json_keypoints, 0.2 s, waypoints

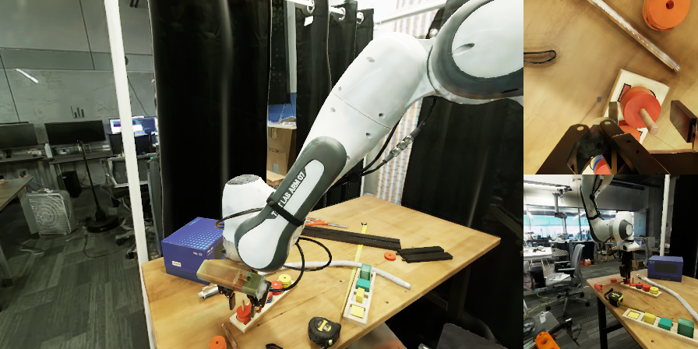R 563 154 38, 8 2 -100, 91 41 8, 50. Camera 137 472 527, 70 -66 -27, -70 -72 -5
{"arm": {"points": [554.0, 151.4, 157.4, 531.2, 139.1, 35.1, 595.1, 168.3, 40.6]}}

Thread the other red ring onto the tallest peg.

{"arm": {"points": [547.1, 144.8, 207.1, 523.1, 132.7, 84.7, 588.7, 162.3, 90.2]}}
